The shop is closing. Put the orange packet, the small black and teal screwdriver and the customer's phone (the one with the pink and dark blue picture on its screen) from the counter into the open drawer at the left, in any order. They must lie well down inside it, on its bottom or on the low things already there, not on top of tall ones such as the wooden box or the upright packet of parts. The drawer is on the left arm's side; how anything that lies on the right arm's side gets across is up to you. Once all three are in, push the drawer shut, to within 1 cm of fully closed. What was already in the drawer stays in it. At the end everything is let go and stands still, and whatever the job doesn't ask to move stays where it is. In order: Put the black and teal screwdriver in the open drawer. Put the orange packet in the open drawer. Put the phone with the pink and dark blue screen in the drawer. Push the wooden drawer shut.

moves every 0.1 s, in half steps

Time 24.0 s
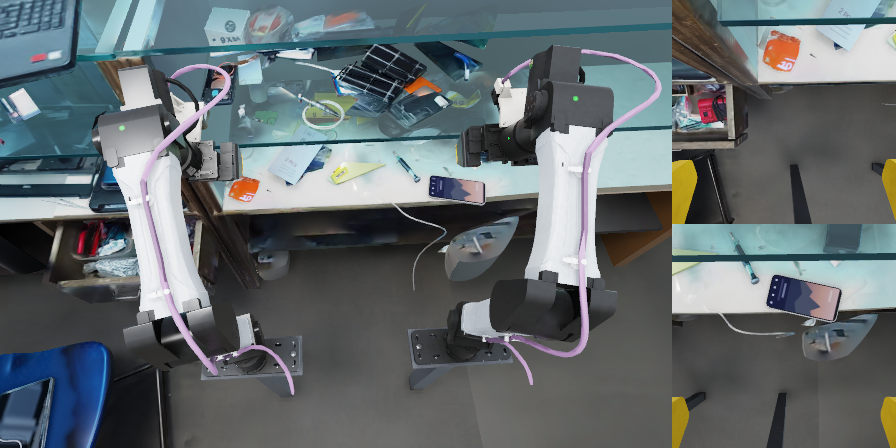C561 R569646364496589545600502504093 L439643357500587549600498503093

R511498498504482501500 L518510527518488501500
R521496497506466501500 L534520552538474504500
R543494495510460502500 L576544557548472502500
R552492493510456504500 L596542559559472500500
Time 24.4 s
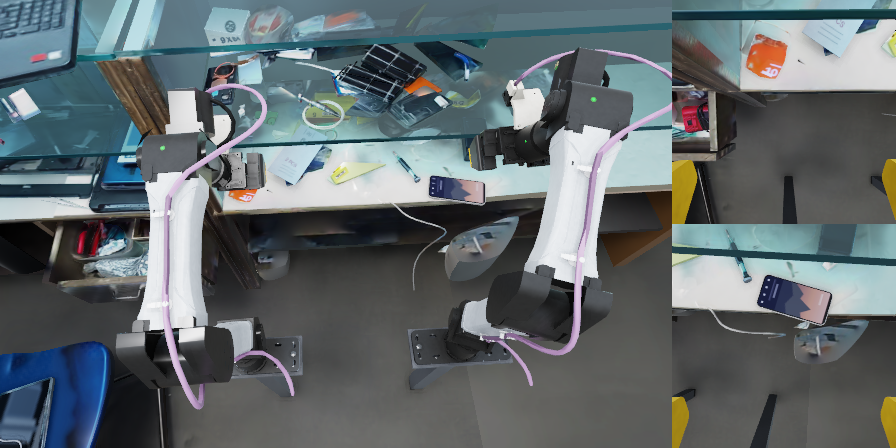C561 R577646363493588547599501512093 L450654360499584554600499504093

R556490491512456504500 L608544557560472496500
R555486489511456506500 L612546557558472494500
R553482489513458506500 L618546558554472491500
R554482491513460506500 L622544557553472489500
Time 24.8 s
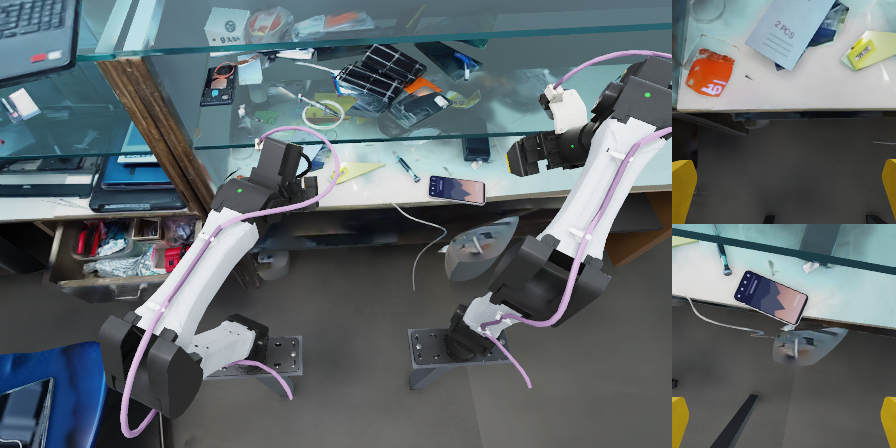C561 R592646363488586549597500524093 L473670363498574567600500504093

R548484494509472506500 L626542558547472488492
R539488496507484505500 L630550556540474489492
R511488498505488505500 L633548555536474492488
R488488496505490507500 L633546551532476493492
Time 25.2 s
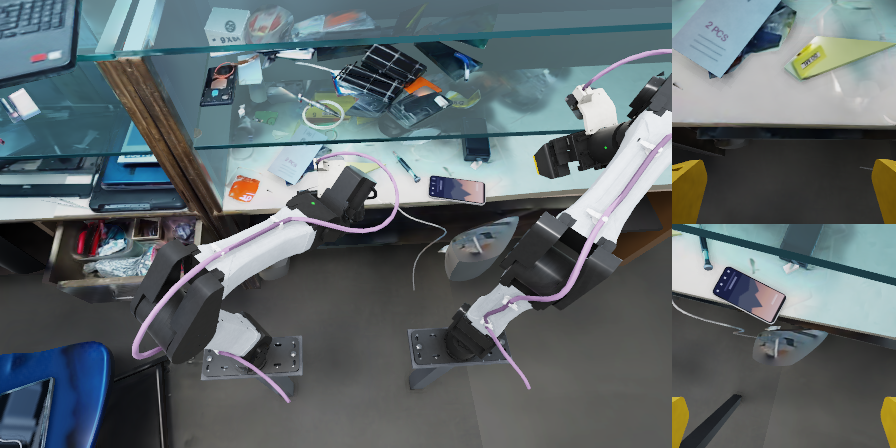C561 R602645363488585550596497529093 L496686368495567574600501506081

R478488496503492509500 L636538549529476495487
R478488496502494511500 L641522552529478495491
R478488496502494511500 L647516553527480494487
R480490497502494511500 L644524549525482498491
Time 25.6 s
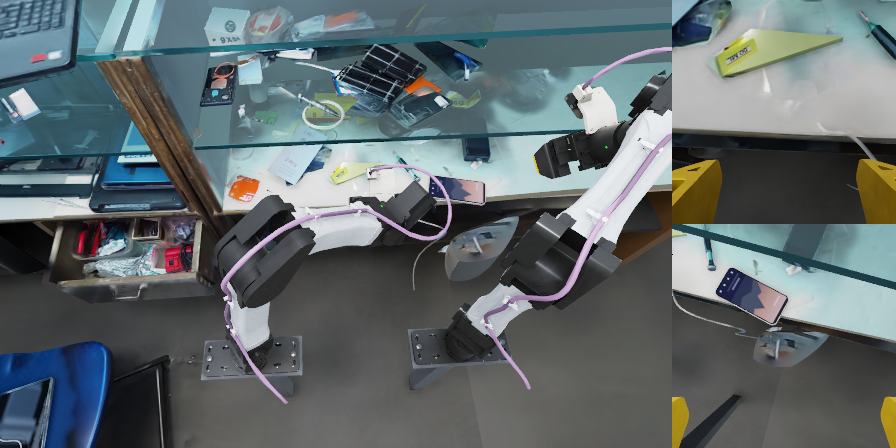C561 R601644363486585551595497530093 L522696374491562578599502510064

R484494497503496509500 L628528556520484501491
R488498496501498506500 L611532561515486507495
R494500497 L577524574511486510500
L553518580506486511500
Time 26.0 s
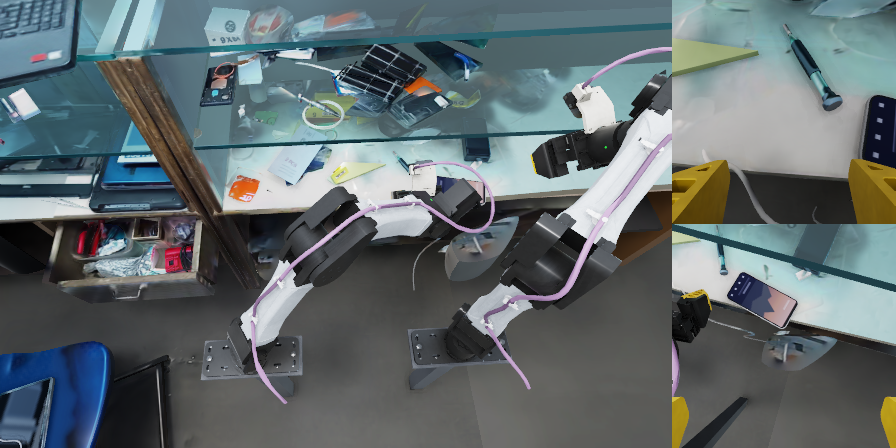C561 R599644363482584551595500532093 L544703384490557582599499513058

L529508570507486509500
L512504563507486507500
L487504538505488509500
L480506521502490511500
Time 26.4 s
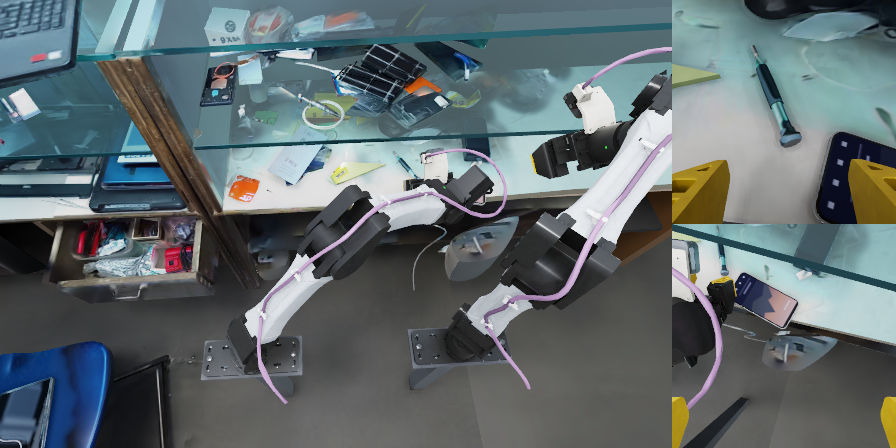C561 R599644362482584551595501532093 L550703392489555583599496516058

L478506509500492512500
L481506507500492512500
L481506507502492511500
L481508507502492511500
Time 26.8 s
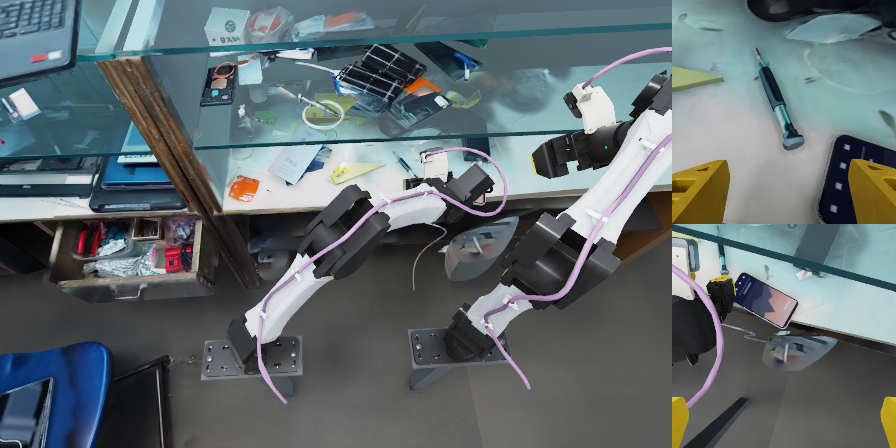C561 R599644362482584551595501532093 L550702393488555583599497516058

L481508505500494510500
L487506504501496506500
L491498505
L497496504
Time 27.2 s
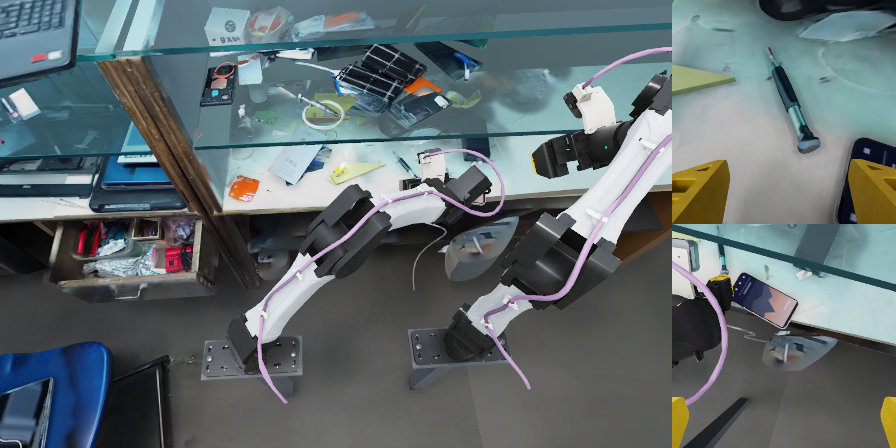C561 R599644362482584551595501532093 L548704393484554583598501519058

hold
hold
hold
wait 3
L500500512504496499495
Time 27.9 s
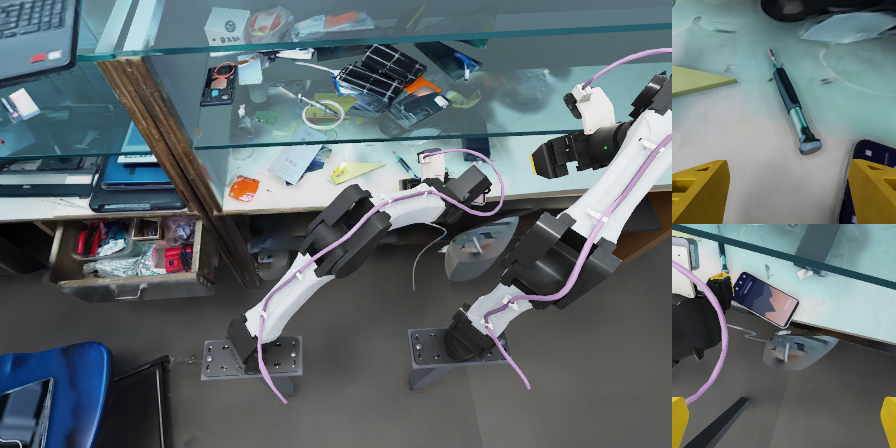C561 R599644362482584551595501532093 L547704393483554583598501519057

L498502524510494500495
L496510538514490502492
L492520545514490502494
L493520552513492504495
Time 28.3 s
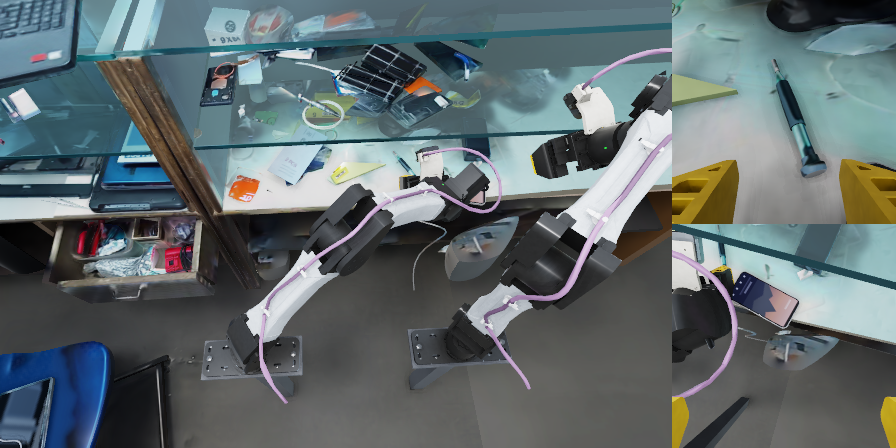C561 R599644362482584551595501532093 L546706398479550584597502524048

L495514554512494504500
L499502557510496502500
L501496557508498501500
L499494555508498501500
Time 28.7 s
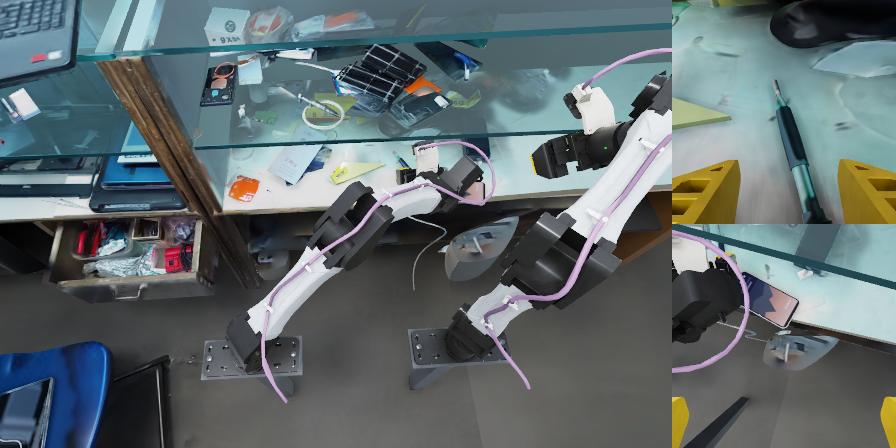C561 R599644362482584551595501532093 L545708407475547585596502527047

L497496554508498501500
L497514540502498502500
L495528528496500501500
L499546508482502499500
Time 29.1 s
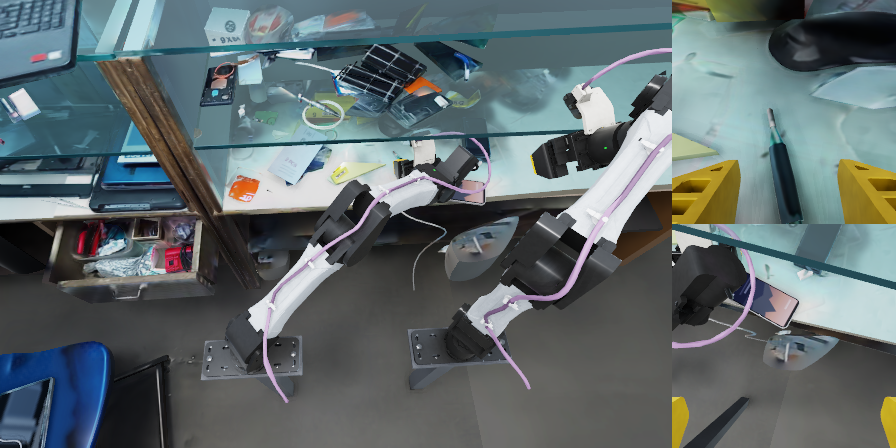C561 R599644362482584551595501532093 L543709413473545585595501530047

L497560493466502494500
L505546497471502493500
L506534503479502492500
L502532498484502497500
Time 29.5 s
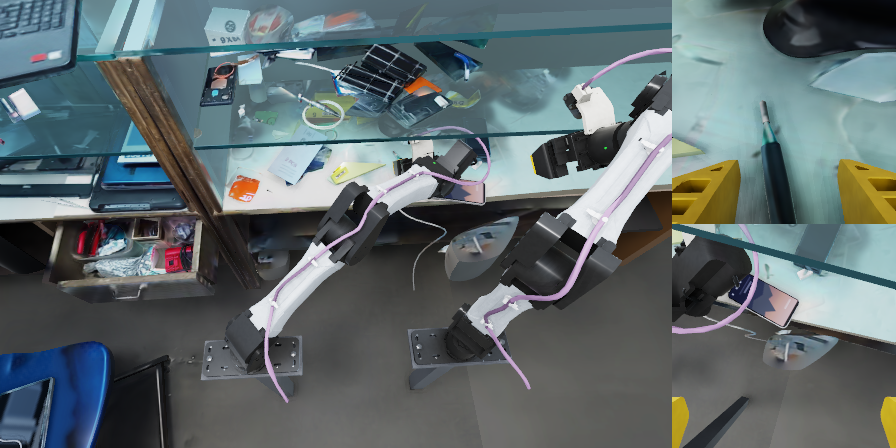C561 R599644362482584551595501532093 L544711415474553581595500530047

L501538494488504498500
L501536492490504500500
L501532492490504500500
L501530492492504501500
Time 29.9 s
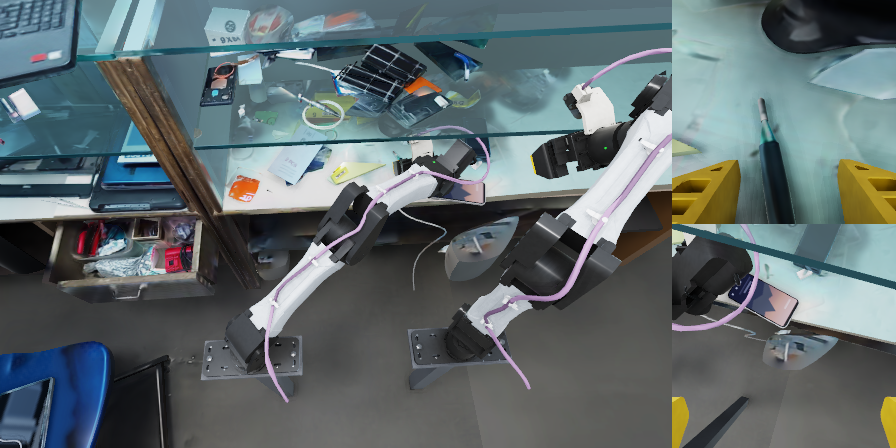C561 R599644362482584551595501532093 L544712415475554580595499530047

L501530492492502501500
L501530492492502501500
L501530492492502501500
L501524494492502501500
L501514496
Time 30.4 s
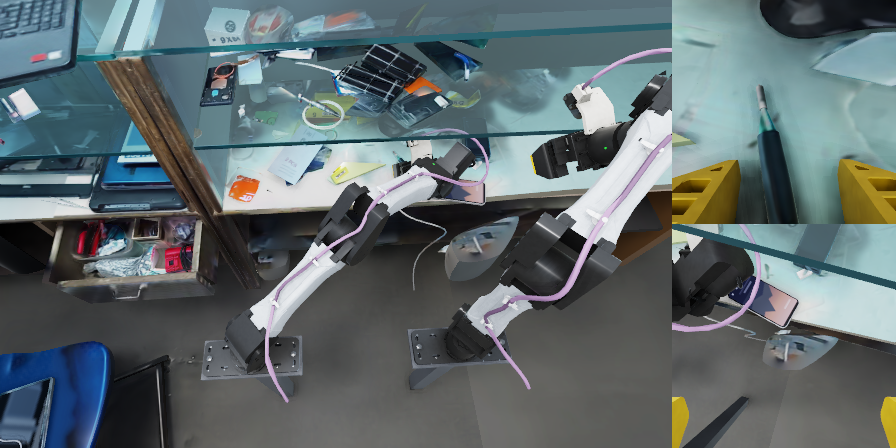C561 R599644362482584551595501532093 L544715414475556579595500530047

L500508498
L502506498
L500506498
L500506498
